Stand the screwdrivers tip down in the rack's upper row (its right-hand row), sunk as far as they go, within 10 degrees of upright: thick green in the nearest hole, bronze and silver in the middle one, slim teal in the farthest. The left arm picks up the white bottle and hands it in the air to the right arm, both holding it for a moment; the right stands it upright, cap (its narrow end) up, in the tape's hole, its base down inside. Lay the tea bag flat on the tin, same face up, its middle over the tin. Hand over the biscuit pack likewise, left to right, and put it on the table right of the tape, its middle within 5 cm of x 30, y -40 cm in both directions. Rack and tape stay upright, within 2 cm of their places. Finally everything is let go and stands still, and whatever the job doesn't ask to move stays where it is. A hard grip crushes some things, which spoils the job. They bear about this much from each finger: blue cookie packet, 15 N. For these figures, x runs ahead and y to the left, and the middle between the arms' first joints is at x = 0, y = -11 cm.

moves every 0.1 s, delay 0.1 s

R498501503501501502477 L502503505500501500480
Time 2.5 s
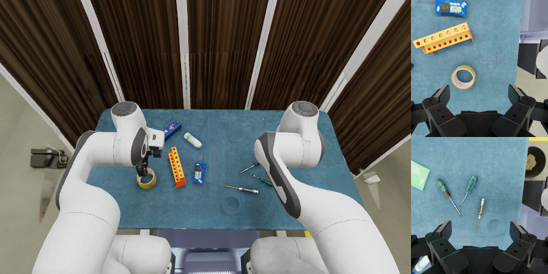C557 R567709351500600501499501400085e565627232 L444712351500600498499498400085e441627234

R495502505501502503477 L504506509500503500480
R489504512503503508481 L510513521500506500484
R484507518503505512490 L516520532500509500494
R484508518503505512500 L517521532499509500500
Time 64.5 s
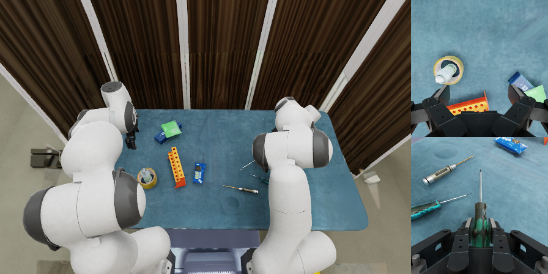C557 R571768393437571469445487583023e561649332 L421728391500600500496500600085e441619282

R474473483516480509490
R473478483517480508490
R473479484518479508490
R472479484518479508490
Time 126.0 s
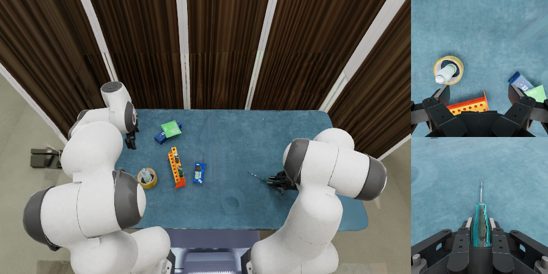C557 R581777363438571532544498590022e574628306 L421728390500600500496500600085e441619282

R477454503510485493490
R469462502512482492490
R464470501513479492490
R462475500514477491490
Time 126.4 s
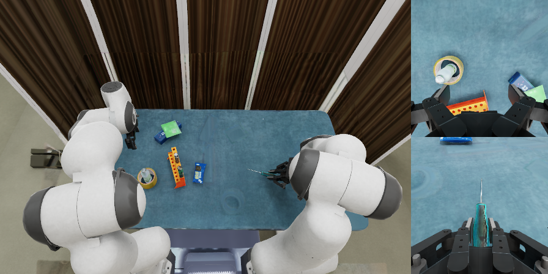C557 R576767366437572530529485595022e574624296 L421728390500600500496500600085e441619282

R463478500514476491490
R465479500515476491490
R466479501516476491490
R467479501516476491490
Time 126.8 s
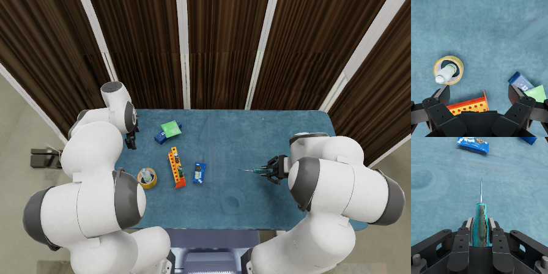C557 R567763369436573526505471595022e572622292 L421728390500600500496500600085e441619282

R467479501516476491490
R467479501516476491490
R467478502516476492490
R468478503516476492490
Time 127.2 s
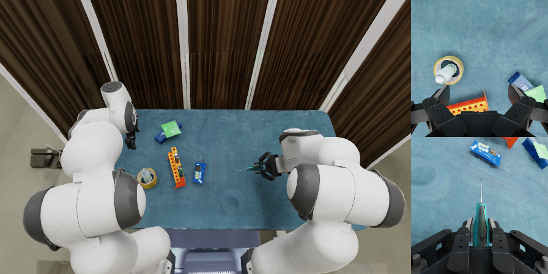C557 R558759371436574521481457588022e570621289 L421728390500600500496500600085e441619282

R468478504516476492490
R469478506517476492490
R470478507517476493490
R470479507517476493490
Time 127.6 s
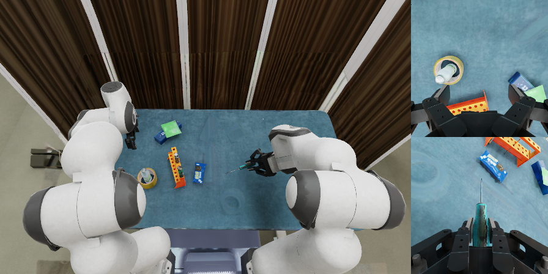C557 R549755373435574517459447574022e569621287 L421728390500600500496500600085e441619282

R471479507517476493490
R471479507517476493490
R470479507516475494490
R470479508516475494490
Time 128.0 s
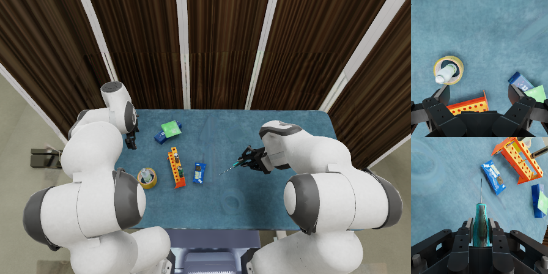C557 R540752376435575514441440553022e568621286 L421728390500600500496500600085e441619282

R471478508517475495490
R470478508517475495490
R470479507517475496490
R470479507516475496490
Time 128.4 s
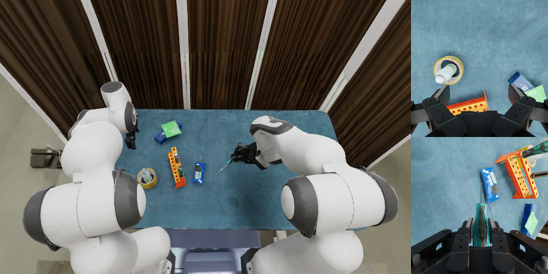C557 R531747379436576510427436524022e566620286 L421728390500600500496500600085e441619282

R470480507516475496490
R470480507516475496490
R470481507515475497490
R470481508515474497490
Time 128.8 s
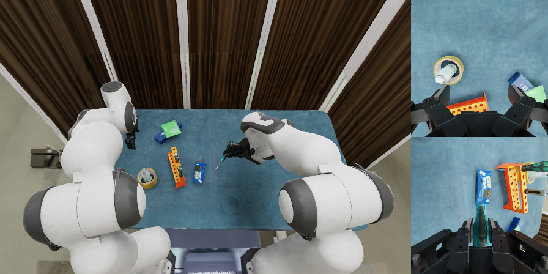C557 R522743382436577507423436496022e564621286 L421728390500600500496500600085e441619282

R470482508515474498490
R470483509515474498490
R470483509515474498490
R470483509515474498490
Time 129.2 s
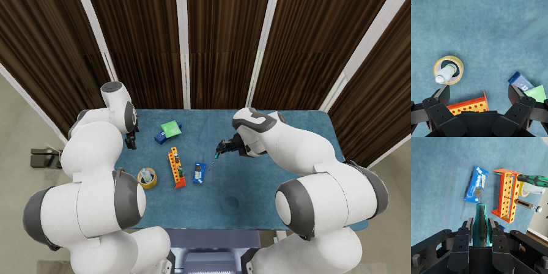C557 R515740384436577503426439472022e563621288 L421728390500600500496500600085e441619282

R469483509515474499490
R470483509514474499490
R470483509514474499490
R470483509515474499490
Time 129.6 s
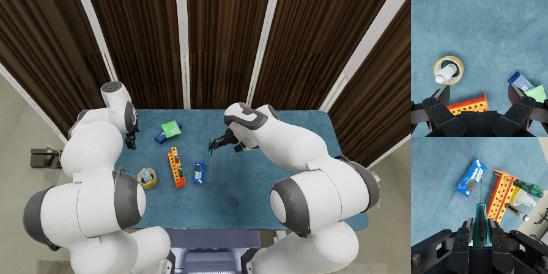C557 R506736387436577499436446446022e560622290 L421728390500600500496500600085e441619282

R470482509515474499490
R470482509515474500490
R470481509515474500490
R471482510515474500490
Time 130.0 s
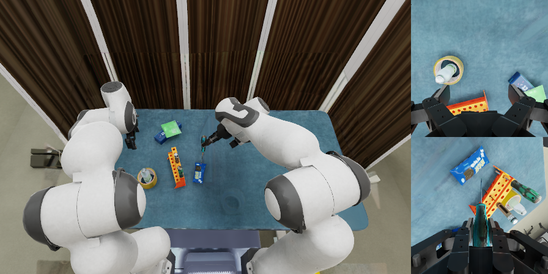C557 R497732390436577495454456423022e557623294 L421728390500600500496500600085e441619282

R471482510515473500490
R470482510515473500490
R470481510515474501490
R470481510515474501490
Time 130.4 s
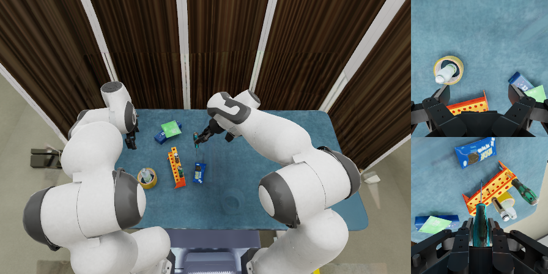C557 R489729392437577491473467410022e555624296 L421728390500600500496500600085e441619282

R470481510515474501490
R471481510515474501490
R471481510515474502490
R471481511515474502490
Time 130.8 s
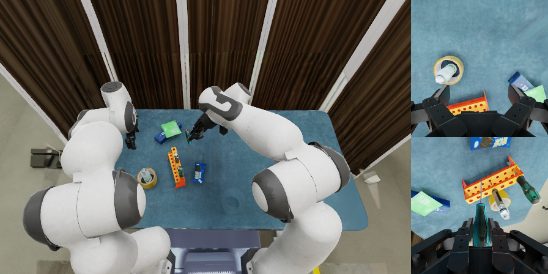C557 R481726395437576486497480402022e552626300 L421728390500600500496500600085e441619282

R469481510515475502490
R469483509513477502490
R475485506510483501490
R478488503508487500490
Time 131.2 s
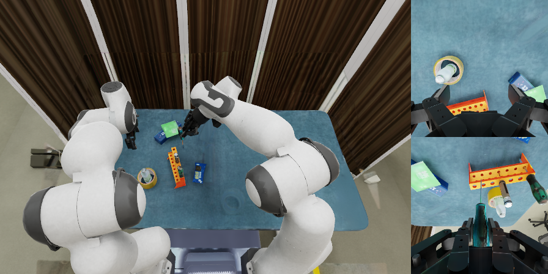C557 R472723398437576483518493402022e549629304 L421728390500600500496500600085e441619282

R482490500506490499490
R484491498505492499490
R485490497504493499490
R487490498503494499490
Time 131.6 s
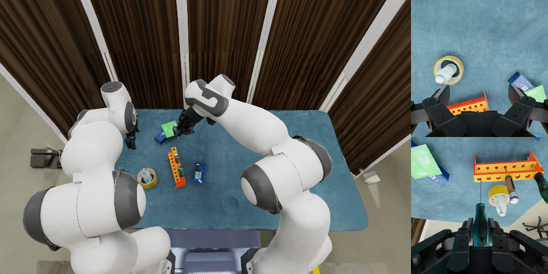C557 R467723398437576481525497403022e547630306 L421728390500600500496500600085e441619282

R489491498503495498490
R490491497503496498490
R490492496502497498490
R490491496502497498490
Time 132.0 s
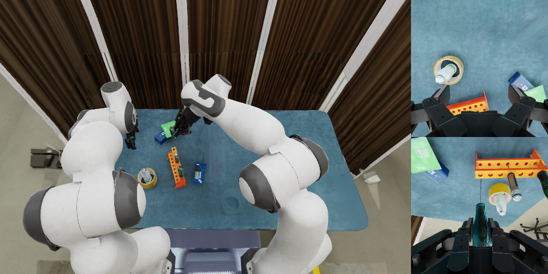C557 R464723397438576481528498404022e546631307 L421728390500600500496500600085e441619282

R493491498502498498490
R495490499502498498490
R497490499502499498490
R498490499502499498490
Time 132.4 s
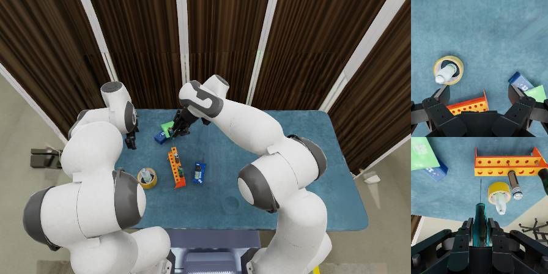C557 R463723397438576480529498404022e545631307 L421728390500600500496500600085e441619282

R498490499502499498490
R498490499502499498490
R498491499
R500492498
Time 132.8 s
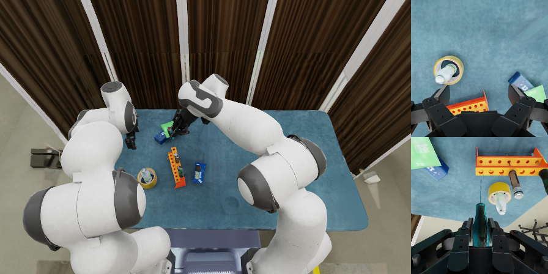C557 R462722397439576480530500405022e545631307 L421728390500600500496500600085e441619282

R501494498
R503496498
R503497498
R503499498
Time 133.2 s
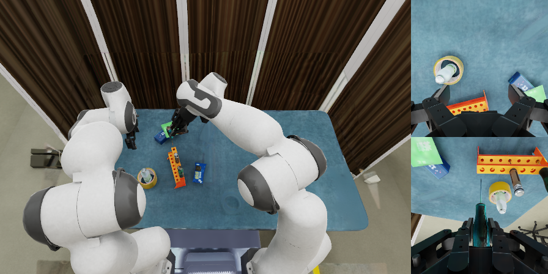C557 R462721397439577481530500405022e545631306 L421728390500600500496500600085e441619282

R502500497
R502501497
R501502496
R501502496
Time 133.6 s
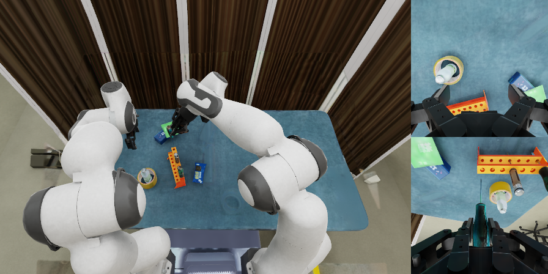C557 R462721397439577481529500404022e545631306 L421728390500600500496500600085e441619282

R501501497
R501500498
hold
hold
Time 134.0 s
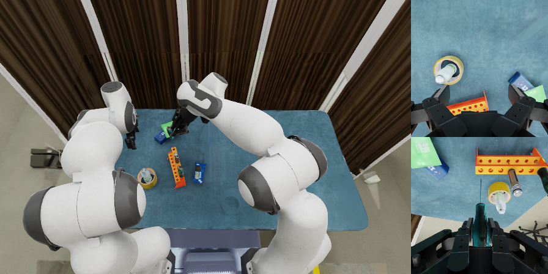C557 R463721397439577481529499404022e545631306 L421728390500600500496500600085e441619282

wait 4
R499503500501500499490
R497506500
R496508499502500498490
R496510500502500498490
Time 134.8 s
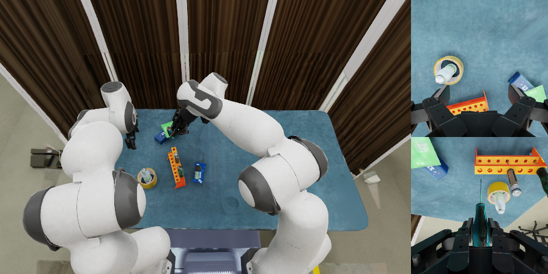C557 R462721396440577480530499405022e545630305 L421728390500600500496500600085e441619282

R497512502
R498512505
R498513507503501499490
R498514508503501499490
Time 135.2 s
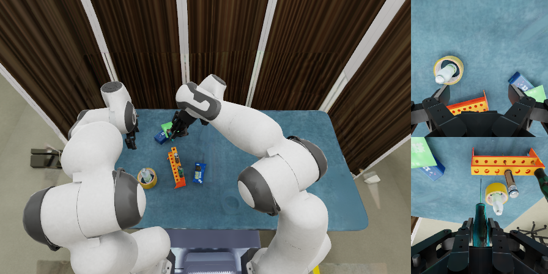C557 R462723394441578480530498405022e545630305 L421728390500600500496500600085e441619282

R497514508503501499490
R496516508503501499490
R496517508503500500490
R496516509503500500490
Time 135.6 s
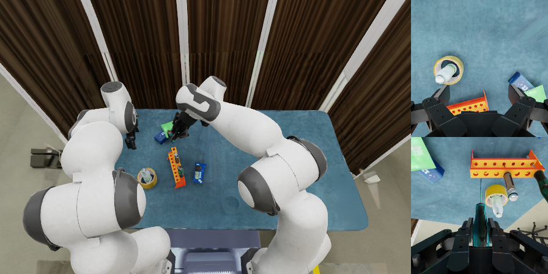C557 R463725394441578480530498405022e544631305 L421728390500600500496500600085e441619282

R496514509503500500490
R495511510504500501490
R495509509504500501490
R495507509504500501490
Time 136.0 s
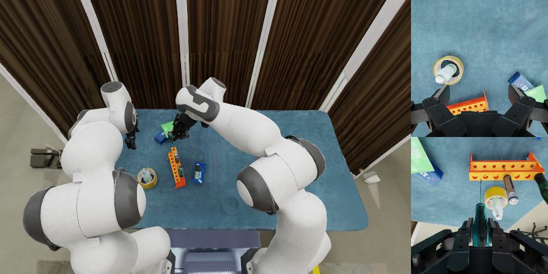C557 R463727394442579480529497404022e544631306 L421728390500600500496500600085e441619282

R495507509504500501490
R495507509504500501490
R495506507
R495505505
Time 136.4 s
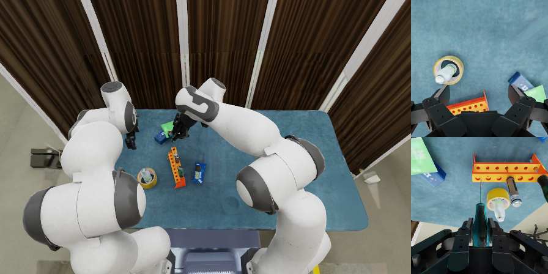C557 R463728396442579482530500405022e543631306 L421728390500600500496500600085e441619282

R495505503
R496505502
R498505502
R499505501
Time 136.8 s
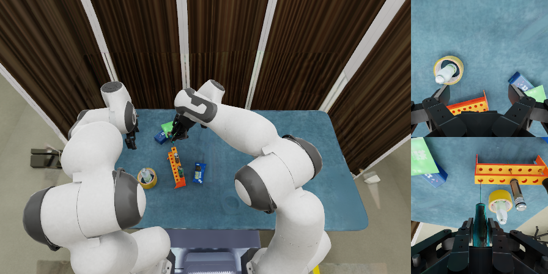C557 R462730396442579482530501405022e543632307 L421728390500600500496500600085e441619282

R499506501
R499505501
R499506500
R499507500
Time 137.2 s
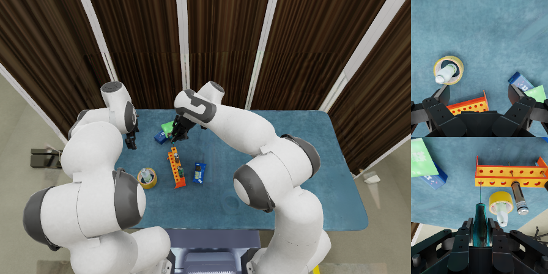C557 R462733396441579482530501405022e542633308 L421728390500600500496500600085e441619282

R499506500
R500506500
R500507500
R500506499
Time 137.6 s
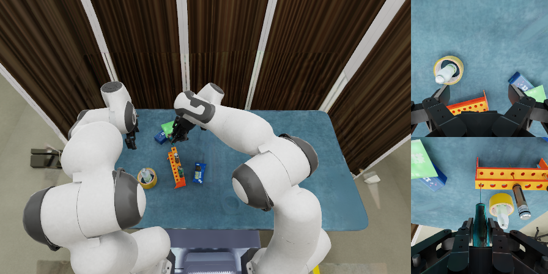C557 R462735397442579482530501405022e541634309 L421728390500600500496500600085e441619282

R500506499
R500507499
R500506499
R500506499
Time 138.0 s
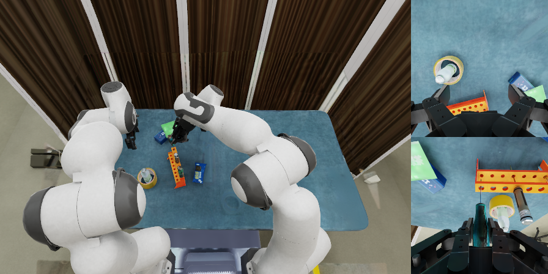C557 R462738396442579482530501405022e541634310 L421728390500600500496500600085e441619282

R500507499
R500506499
R500503499
hold
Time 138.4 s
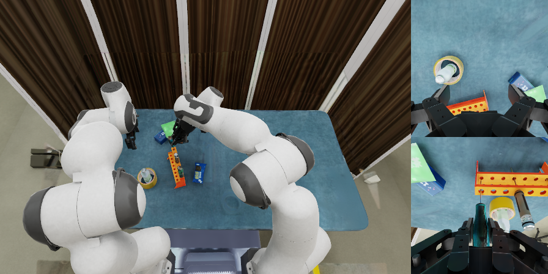C557 R462740396442579482530501405022e540635311 L421728390500600500496500600085e441619282

hold
R500498499
R500498499
R501498499
R501501499
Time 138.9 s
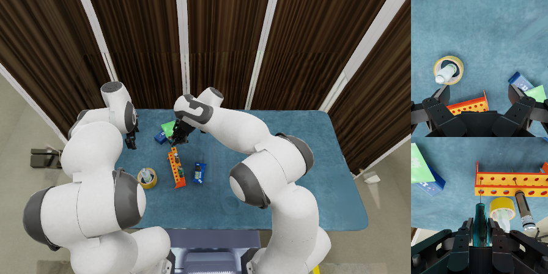C557 R461740396441579482530501404022e540635311 L421728390500600500496500600085e441619282

R502504499
R502505499
R501508500
R501509500
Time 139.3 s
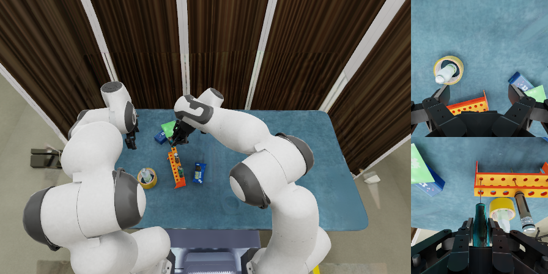C557 R462741396441579483529501404022e540635311 L421728390500600500496500600085e441619282

R500509501
R500510501
R500510501
R500509501
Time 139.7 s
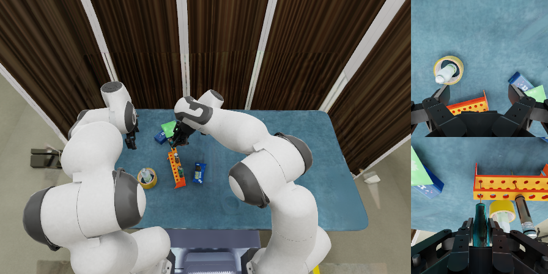C557 R462744396441579483529501404022e540636312 L421728390500600500496500600085e441619282

R500509501
R500510501
R500509501
R500509501
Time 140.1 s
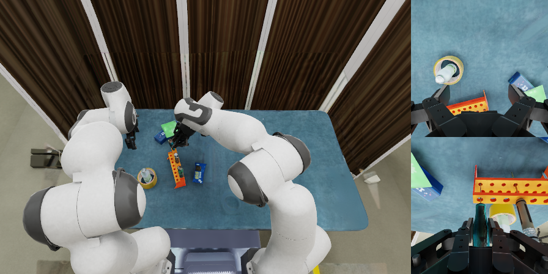C557 R462746396441579483529501404022e539637312 L421728390500600500496500600085e441619282

R500510501
R500509501
R500509501
R500510501
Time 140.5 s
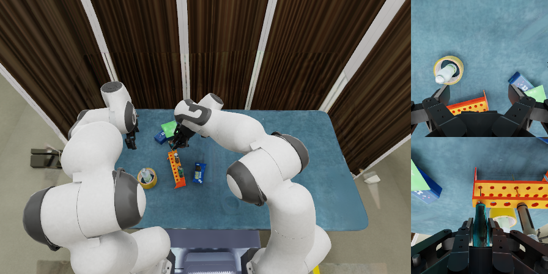C557 R461748396441579483529501404022e539637313 L421728390500600500496500600085e441619282

R500509501
R501512501
R501515501
R501516501
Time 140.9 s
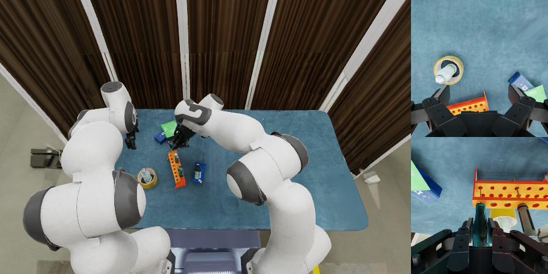C557 R461748396440578483529501404022e539638313 L421728390500600500496500600085e441619282

R500500500500500500490
hold
hold
hold
R500500500500500500526 L500500500500511500500
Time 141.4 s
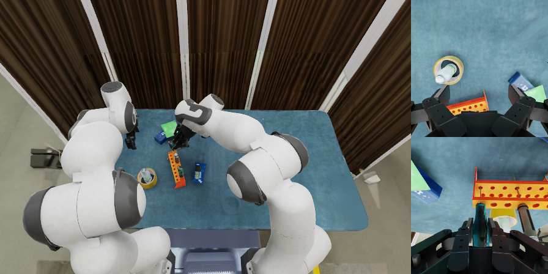C557 R461748396440578483529501404022e539638313 L421728390500600500496500600085e441619282

R500500500500500500526 L500500500500523500500
R503496501500500500526 L500500500500541500500
R507491502500500500517 L500500500500555500500
R518481503500501500509 L500500500500565500500
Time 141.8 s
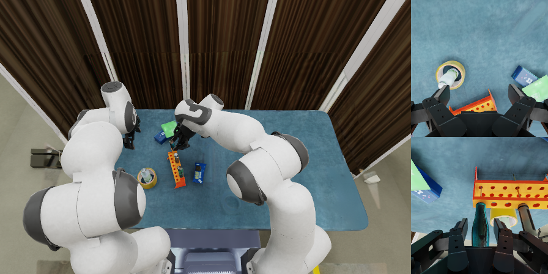C557 R462748396440578483529501404048e539637313 L421728390500600500527500596085e441619282

R527470504 L501500500500571500500
R526471501 L500500500500556500500
R535471493499501499537 L500500500500552500500
R541474486498502498537 L500501500500553500500
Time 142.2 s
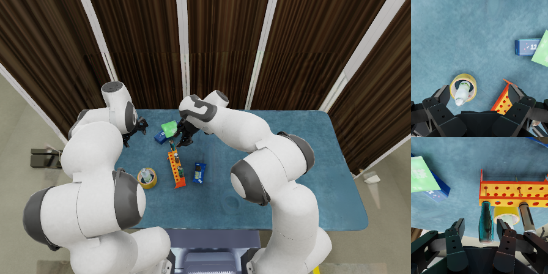C557 R468741400438578487526504403056e543634311 L421728391500600500581500559085e441619282

R544477482497503498533 L500501500500552500500
R548482476497504498524 L500501500500552499500
R550487471497505498515 L499500500500552499500
R552491467497505498506 L499500500500554499500
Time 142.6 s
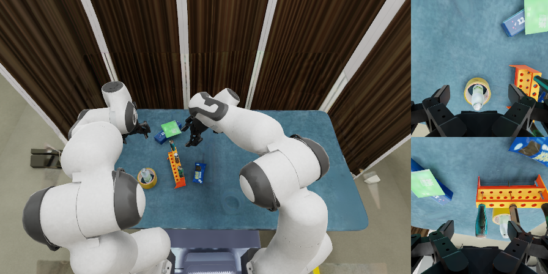C557 R480737397438578490520503402085e548629305 L421728391500600500599500511085e441619282

R540493472497504498500 L500500500500540499500
R540494472499504498500 L500500500500540500500
R541495473499505498500 L501500500500542500500
R546496472500506498500 L501500500500548500500
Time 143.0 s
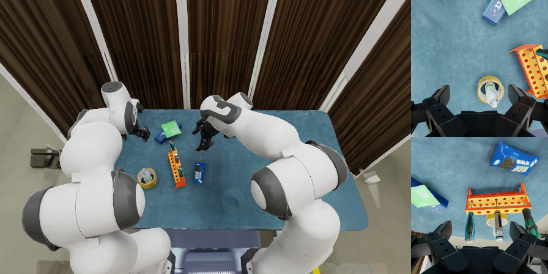C557 R489737392438578491515501401085e553626299 L421728391499600500597501476085e441619282

R539496476500505499500 L500500500500538499500
R541495475500505499500 L500500500500539499500
R542494474500505500500 L499500500500543499500
R545495473500506500500 L500500500500549499500
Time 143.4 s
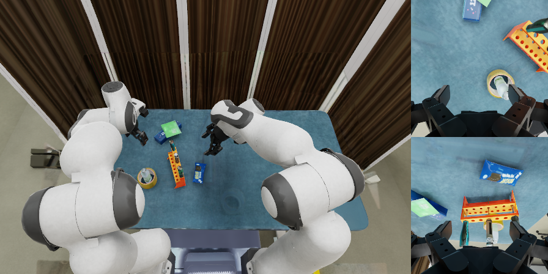C557 R500737387439579495509501400085e558623293 L422728391499600500579500439085e440619282

R537495477500505500500 L500500500500539499500
R538494476501505500500 L500501500500539500500
R539494475501506500500 L500501500500543500500
R544495473500506500500 L500501500500548500500
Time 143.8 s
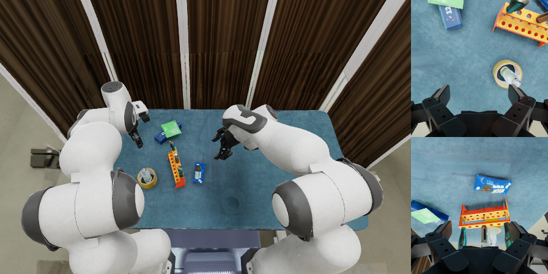C557 R513737381438579500501501400085e563620285 L422728391499600500543500410085e440619282

R536495476500505500500 L500500500500538499500
R538494475500505500500 L500500500500539499500
R539494475500505500500 L500500500500543499500
R544495473500506500500 L500500500500549499500
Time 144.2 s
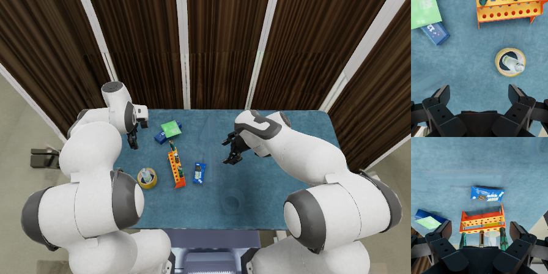C557 R522737377438579503496501400085e567619279 L422728390499600500510500400085e440619282

R536495477500505500500 L500500500500539499500
R537495476500505500500 L500500500500537500500
R538495475501505500500 L501500500500538500500
R542495473500506500500 L501500500500541500500
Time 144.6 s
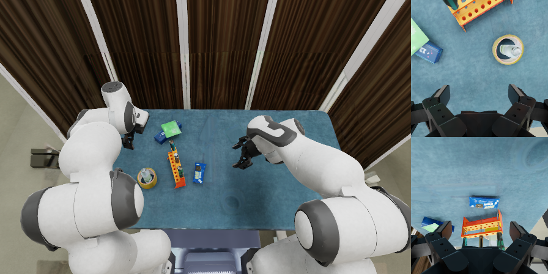C557 R533737372439579507490500401085e571619271 L422728390499600500471500404085e440619282

R534495477500505501500 L500500500500532499500
R535494476500505501500 L500500500500529499500
R536494475500505501500 L499500500500527499500
R540495472500506502500 L500500500500529499500
